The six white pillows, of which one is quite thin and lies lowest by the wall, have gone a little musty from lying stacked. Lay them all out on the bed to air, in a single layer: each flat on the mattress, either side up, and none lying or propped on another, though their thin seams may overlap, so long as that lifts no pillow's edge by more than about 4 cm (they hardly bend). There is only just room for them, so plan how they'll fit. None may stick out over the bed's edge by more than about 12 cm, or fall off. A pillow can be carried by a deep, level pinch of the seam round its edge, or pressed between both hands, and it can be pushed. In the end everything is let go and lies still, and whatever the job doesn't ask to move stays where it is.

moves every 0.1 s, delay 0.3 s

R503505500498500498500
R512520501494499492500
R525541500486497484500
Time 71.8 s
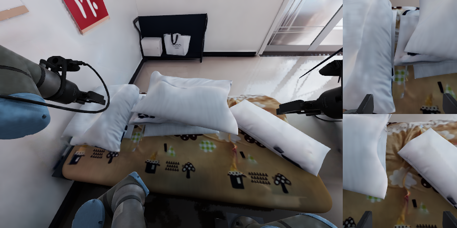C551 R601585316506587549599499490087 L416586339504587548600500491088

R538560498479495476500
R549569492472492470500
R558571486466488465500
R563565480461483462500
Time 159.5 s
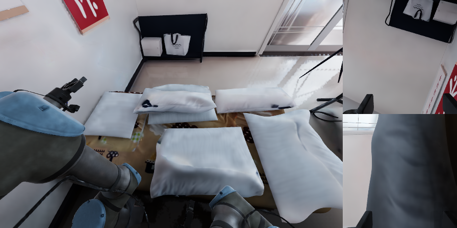C551 R520696262537498593501600502087 L377591397535493593415538535088

L599568505478499460500
L589566494478499465500
L577560485480498471500
L562551482483498477500
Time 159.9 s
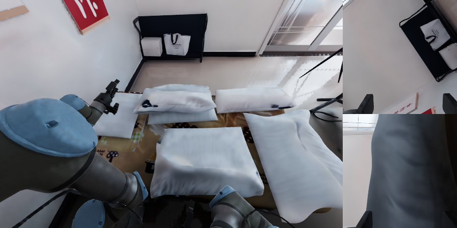C551 R520696262537498593501600502087 L420617408532497595460590516088

L546539483487498484500
L527525488492499491500
L512511494497499496500
L503503498
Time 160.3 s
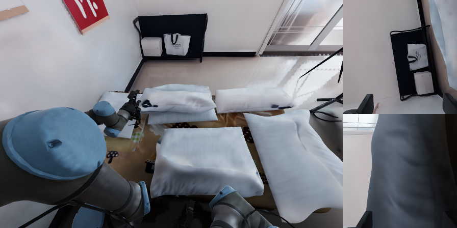C551 R520696262537498593501600502087 L444636402530509595490599494088

L500501500
hold
hold
hold
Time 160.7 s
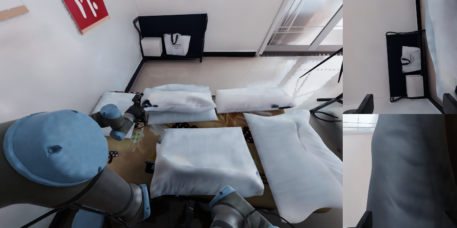C551 R520696262537498593501600502087 L447639400530510595494599491088

hold
L505504501499500500500
L519515504497499500500
L538531506494498499500
L555545506491497499500
L566554500490496499500
L570557493489496501500
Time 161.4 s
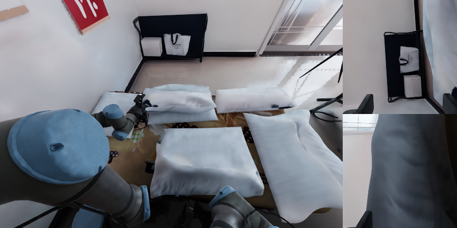C551 R520696262537498593501600502087 L453644401529514595494599488088

L566555486491497502500
L553545484493498503500
L535530487496498502500
L516512494
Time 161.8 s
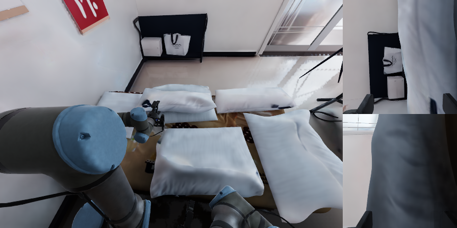C551 R520696262537498593501600502087 L474662400525525594495597476088

L505502499
hold
hold
hold
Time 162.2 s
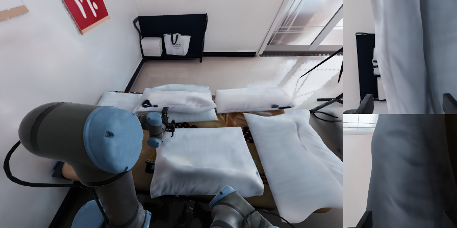C551 R520696262537498593501600502087 L485672396522530593493595471088

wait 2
L501501506
L503502512
L504504516
L504505515
L503505515
L504505515
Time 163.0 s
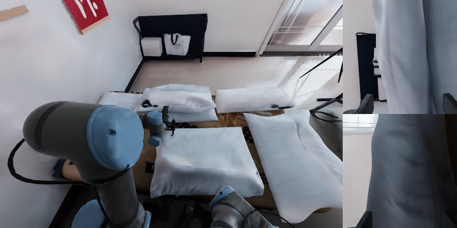C551 R520696262537498593501600502087 L486672399522530593493595471088

L504505516
L504505515
L503503515
L503502515
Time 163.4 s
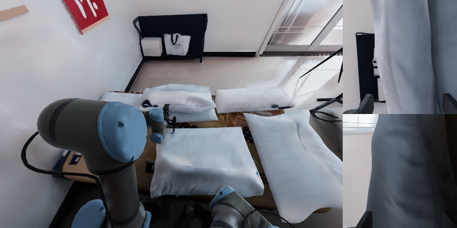C551 R520696262537498593501600502087 L487673404522530593493595471088

L503501516
L504501516
L504501515
L504501515
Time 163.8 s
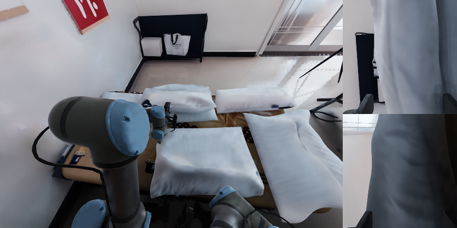C551 R520696262537498593501600502087 L489674410522530593493595471088

L503502515
L503501514
L502501509502500500460
L501500504505500499460
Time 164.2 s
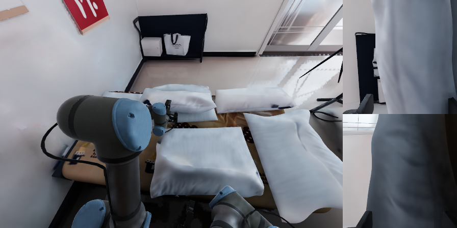C551 R520696262537498593501600502087 L490673416522530593493595471088

L500501501509500498460
L500501501510500498460
L500501501511500498460
L500501501510500498460
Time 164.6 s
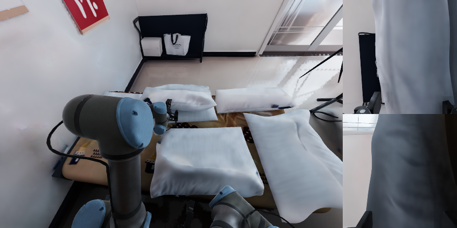C551 R520696262537498593501600502087 L491673419522526594494597475064

L500502500506500499469
L499503499502500499482
L499495499502500499486
L499489500504500499486
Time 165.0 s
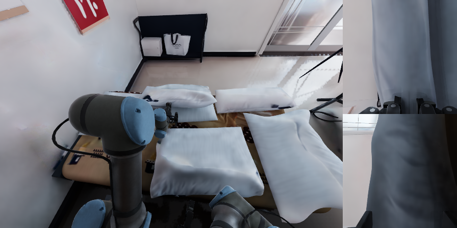C551 R520696262537498593501600502087 L491673420523512597497599488017

L499484500506500499486
L499484501506500499490
L499484500505500499490
L499483501504500499490
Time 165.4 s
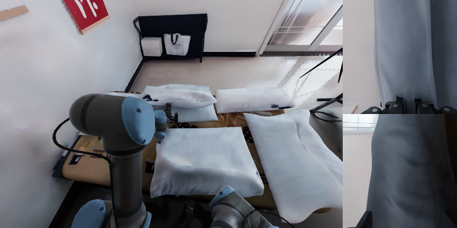C551 R520696262537498593501600502087 L491671419523509597498600492015

L499481500504500499490
L499481500504500499490
L499481500504500499490
L499485501504500499490
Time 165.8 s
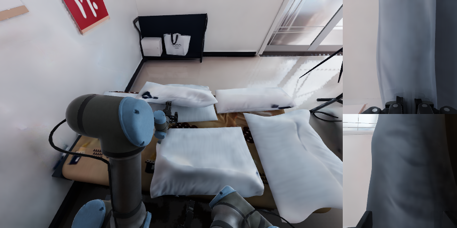C551 R520696262537498593501600502087 L491666419523503597499600497015

L499491501
L499496500
hold
hold
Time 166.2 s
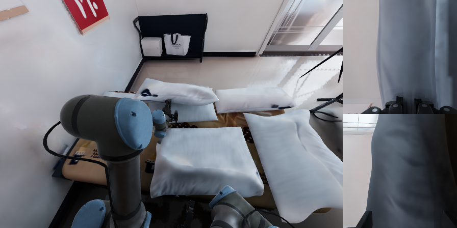C551 R520696262537498593501600502087 L491660419523498597500600502015

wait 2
L496499501
L486497500
L473495499500501500490
L459492497
L448490494500502499490
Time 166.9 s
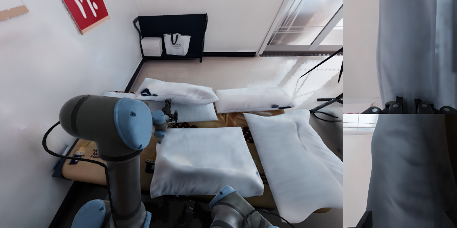C551 R520696262537498593501600502087 L490659419523498597500600502015

L439489489501503499490
L433488482501503499490
L431488474500503499490
L431489466500503499490
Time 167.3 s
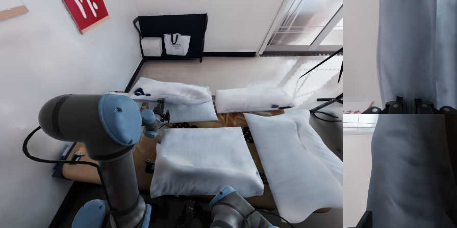C551 R520696262537498593501600502087 L475657418525497597501600502015

L435490459500504499490
L440492453500504500490
L448494448499503500490
L456496445499503500490
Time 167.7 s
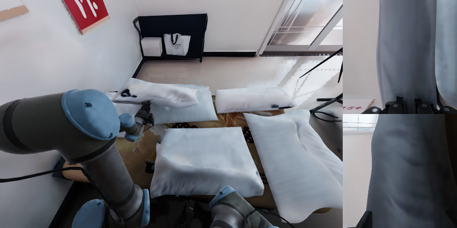C551 R520696262537498593501600502087 L447652406530497595502600503015

L466498445499503499490
L474500447499503499490
L482502450499503500490
L489503455499503500490
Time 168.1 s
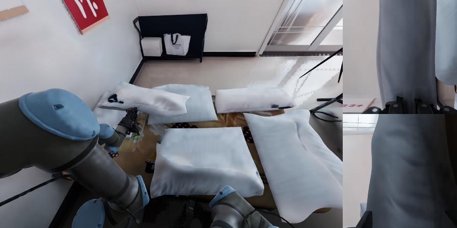C551 R520696262537498593501600502087 L432650389533497594503600502015

L494503462
L498503470499502499490
L499503478
L500502487
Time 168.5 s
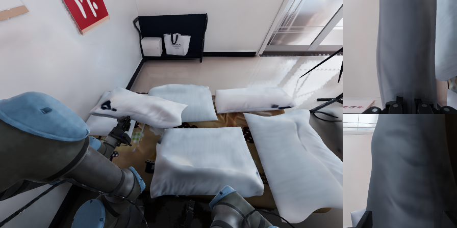C551 R520696262537498593501600502087 L425651372537498593503600501015

L500502494
hold
hold
hold
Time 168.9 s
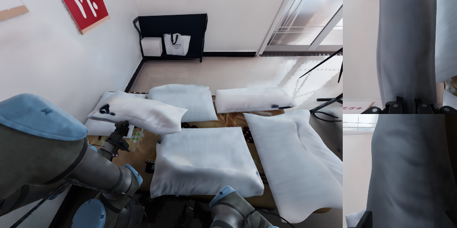C551 R520696262537498593501600502087 L425651364538499592503600500015

hold
L497501500
L489503499
L477507497499499501490
L464511494
L453514490499498502490
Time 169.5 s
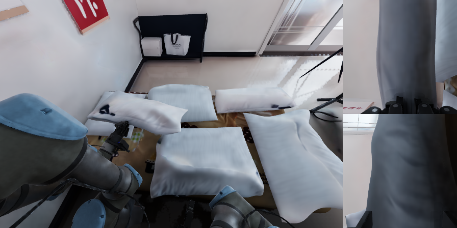C551 R520696262537498593501600502087 L424652364538499592504600500015

L445518484500497502490
L438521477499496502490
L435525468499496502490
L434528459499497502490
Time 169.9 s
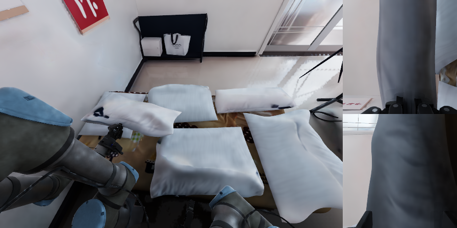C551 R520696262537498593501600502087 L411656361537500593502600499015

L436531451499496502490
L441532443498496502490
L447534437498496501490
L455534433498497501490
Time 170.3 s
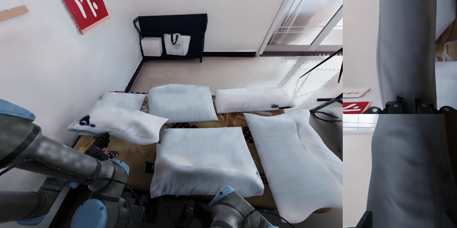C551 R520696262537498593501600502087 L387665349532502595500600498015

L464535432499496501490
L474533433498496501490
L482532436498496500490
L489528442498497500490
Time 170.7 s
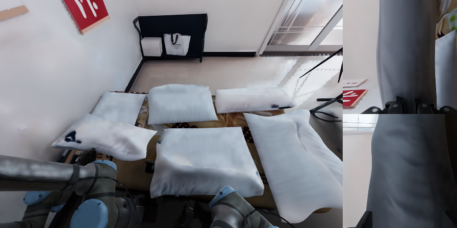C551 R520696262537498593501600502087 L367679323527505596498600495015

L495525449
L498520459499498500490
L500516470
L501509482
